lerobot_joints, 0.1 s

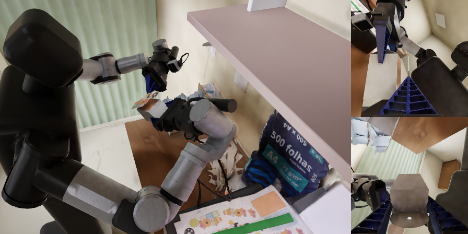R joints -63 -46 18 -87 -119 94 13, 341 -27 242, -26 80 -55, -82 -48 -30, 62. L joints -55 41 -17 -69 143 99 107, 329 46 283, -44 -90 6, -47 29 84, 1. Camera 189 -627 816, 24 68 -69, 94 -34 0
{"right_j1.pos": -62.7, "right_j2.pos": -46.4, "right_j3.pos": 17.5, "right_j4.pos": -86.5, "right_j5.pos": -119.1, "right_j6.pos": 94.2, "right_j7.pos": 12.8, "right_grip.pos": 60, "left_j1.pos": -55.3, "left_j2.pos": 41.3, "left_j3.pos": -16.8, "left_j4.pos": -69.4, "left_j5.pos": 143.1, "left_j6.pos": 99.1, "left_j7.pos": 107.5, "left_grip.pos": 1}

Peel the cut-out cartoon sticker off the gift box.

{"right_j1.pos": -65.6, "right_j2.pos": -46.5, "right_j3.pos": 20.6, "right_j4.pos": -83.5, "right_j5.pos": -120.5, "right_j6.pos": 95.7, "right_j7.pos": 8.6, "right_grip.pos": 57, "left_j1.pos": -56.3, "left_j2.pos": 44.1, "left_j3.pos": -18.9, "left_j4.pos": -72.3, "left_j5.pos": 143.0, "left_j6.pos": 97.9, "left_j7.pos": 108.1, "left_grip.pos": 0}
